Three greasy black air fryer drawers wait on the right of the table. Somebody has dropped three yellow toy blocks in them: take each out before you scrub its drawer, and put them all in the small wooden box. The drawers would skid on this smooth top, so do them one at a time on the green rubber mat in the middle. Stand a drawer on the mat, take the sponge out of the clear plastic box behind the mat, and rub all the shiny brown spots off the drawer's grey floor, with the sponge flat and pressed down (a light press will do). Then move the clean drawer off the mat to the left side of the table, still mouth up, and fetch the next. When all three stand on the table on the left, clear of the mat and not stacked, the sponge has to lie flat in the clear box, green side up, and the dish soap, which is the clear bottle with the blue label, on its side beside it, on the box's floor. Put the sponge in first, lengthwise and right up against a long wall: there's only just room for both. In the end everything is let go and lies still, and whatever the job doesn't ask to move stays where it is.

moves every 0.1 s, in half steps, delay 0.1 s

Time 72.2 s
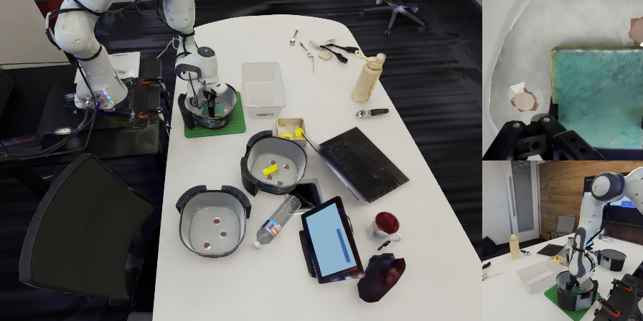C557 R465777505499600499496501600071e429609503

R482528509
R467526516
R452524522
R438524528
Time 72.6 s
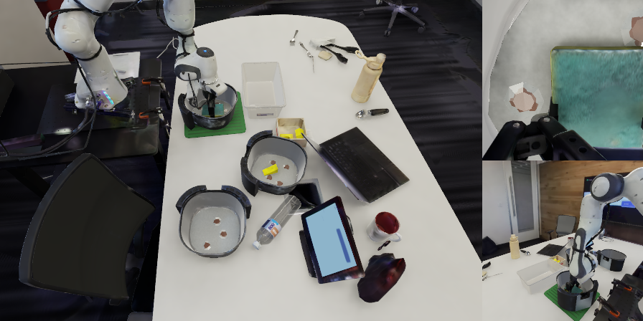C557 R465777505501600499496501600071e429610503

R423524534
R411524538
R411524536500500507490
R418526531500500510490
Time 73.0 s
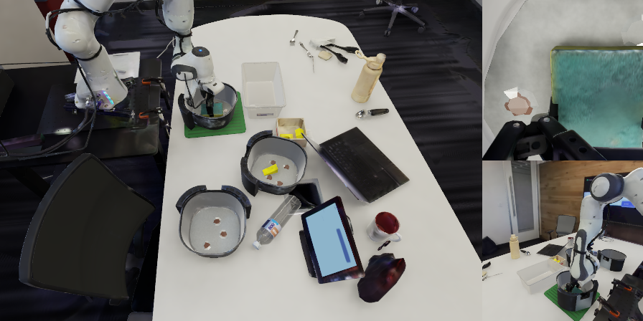C557 R464777506505600499497501600071e429610504

R421526525500500513490
R427526523500502513490
R450512511500502513490
R473498501500502513490
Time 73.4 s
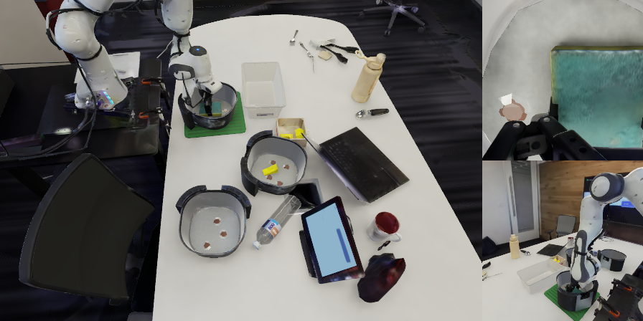C557 R462777508505600499496501600071e429610504

R497502487504502515490
R522504476506502518490
R521514471505500514490
R521524469505500509490
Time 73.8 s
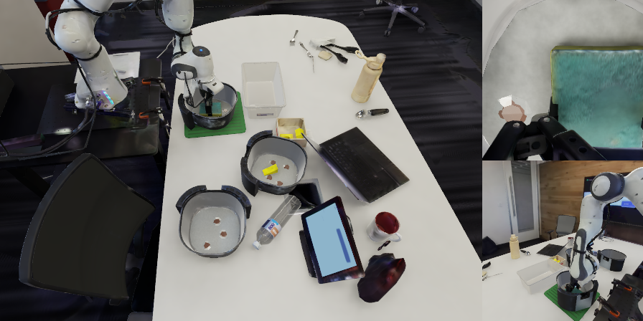C557 R463777507500600501497499600071e429610503

R515524458
R512524450
R511524439
R511522429
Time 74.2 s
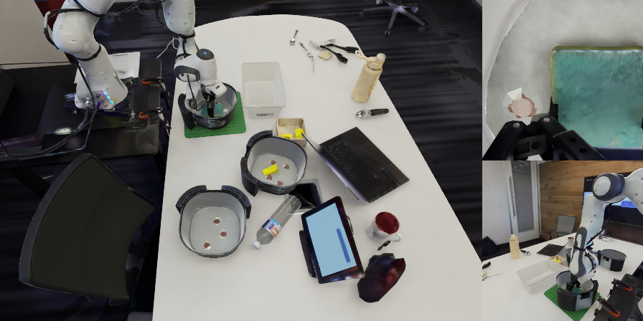C557 R465777505499600503497497600071e430610498

R509522423
R505524418
R502524428
R498524436
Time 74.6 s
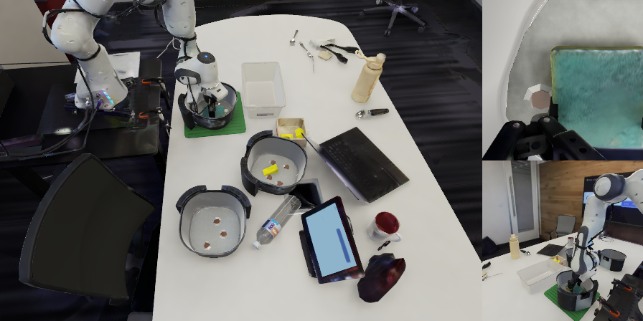C557 R467777499499600504497496600071e430610493

R494512469
R489498499495498504490
R486500531491498505490
R484504561486498505490
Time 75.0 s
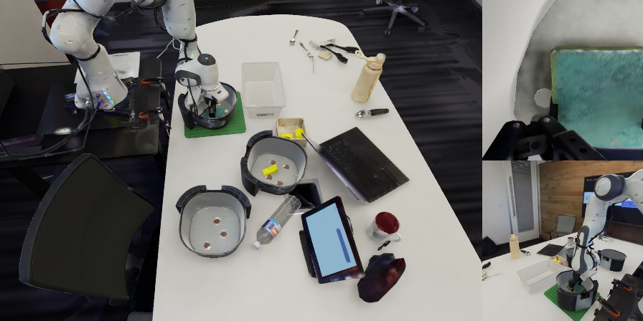C557 R467777498500600503497497600071e430610493

R485504562488500504490
R484516558492500506490
R485530539495502506490
R493530523496504505490
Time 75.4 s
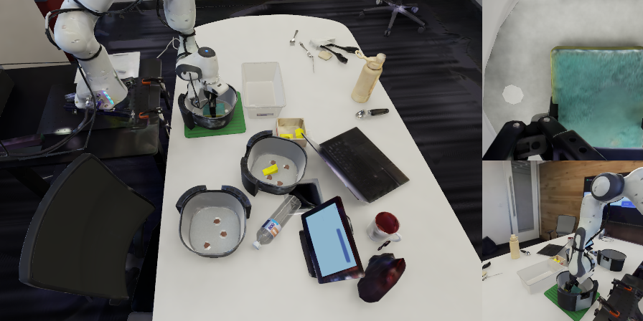C557 R467777507500600499494501600071e429610503

R498528524496506505490
R502526536496506505490
R507526548496504505490
R510524558498504504490
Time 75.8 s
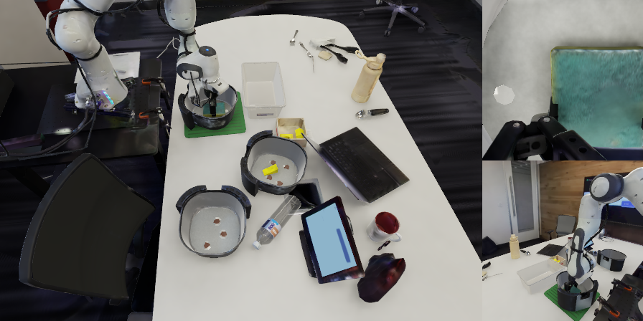C557 R467777507499600498496502600071e429610505

R513526569
R510526563
R508526557
R496514528
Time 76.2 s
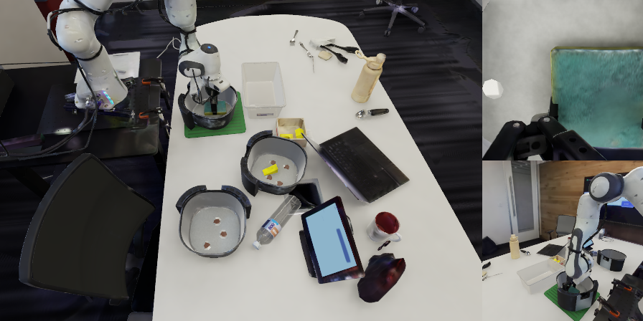C557 R468777511499600498496502600071e429610508

R485500497
R472504466502504506490
R460506442503504508490
R464518444503504508490
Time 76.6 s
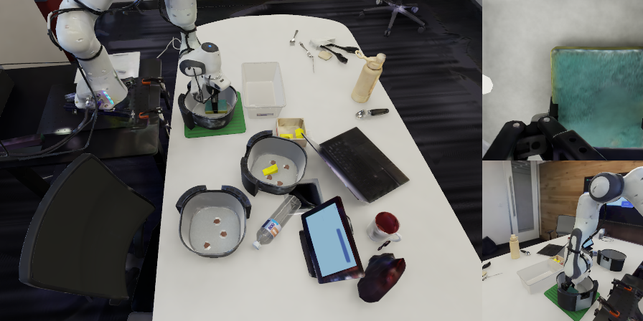C557 R469777512499600499496501600071e429610508

R471530452500500507490
R486532465498500507490
R501530479496498505490
R517530487496498505490
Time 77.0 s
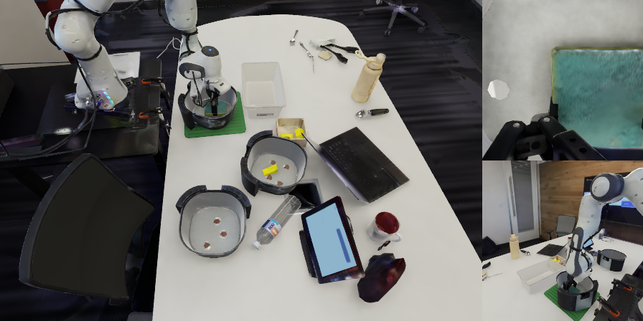C557 R469777508498600501497499600071e429610503

R531528488496498505490
R547526492
R562526495
R560526496
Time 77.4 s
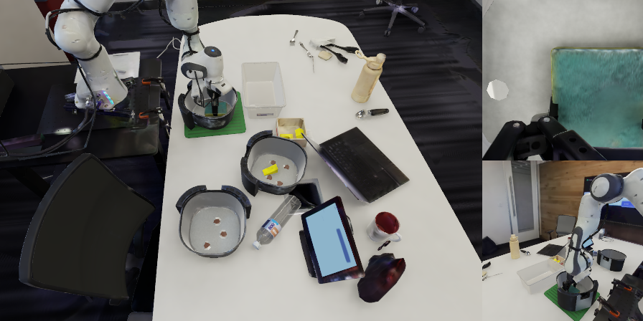C557 R469777508495600501498499600071e430610503

R555528496
R514492489
R473454481
R453412478
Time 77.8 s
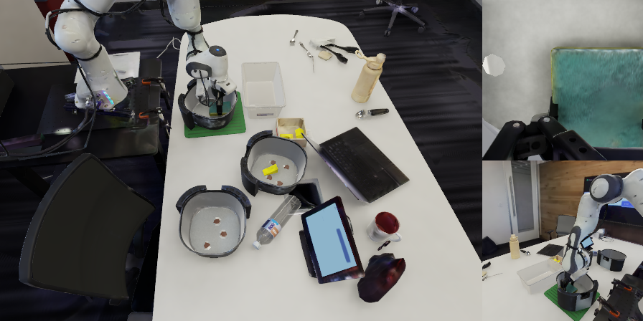C557 R474777509496600501498499600071e429610503

R438372475496498498490
R445338482498496494490
R453364485498496494490
R457358490498496494490
